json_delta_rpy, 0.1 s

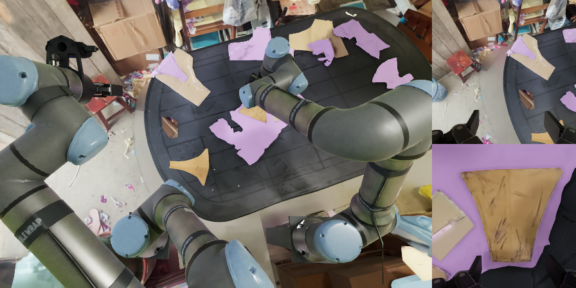R 603 -143 33, 2 -1 -100, 41 91 0, 85. L 371 370 427, 46 1 -89, 0 -100 -1, 87. Camera 22 51 1026, 32 1 -95, 2 -100 0

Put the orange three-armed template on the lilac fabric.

{"right": {"position": {"x": -6.7, "y": -15.1, "z": 19.3}, "grip": 0.98}, "left": {"position": {"x": -6.4, "y": -9.5, "z": -20.0}, "rotation": {"roll": 1.4, "pitch": 0.4, "yaw": -4.8}, "grip": 0.62}}
